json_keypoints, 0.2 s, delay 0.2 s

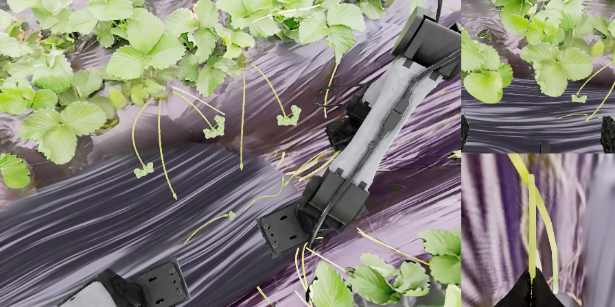R 155 -426 248, 0 2 -100, -100 1 0, 2. L 278 234 806, 46 0 -89, 1 -100 1, 94. Camera -8 -16 1127, 30 -12 -95, -41 -91 -1
{"right": {"points": [155.6, -428.9, 367.8, 166.4, -426.2, 247.8, 144.2, -426.0, 247.8]}, "left": {"points": [223.6, 234.1, 912.9, 278.8, 177.0, 806.4, 277.7, 291.0, 805.7]}}

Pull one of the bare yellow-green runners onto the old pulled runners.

{"right": {"points": [147.9, -416.8, 358.5, 157.2, -408.9, 238.7, 137.2, -409.2, 238.8]}}
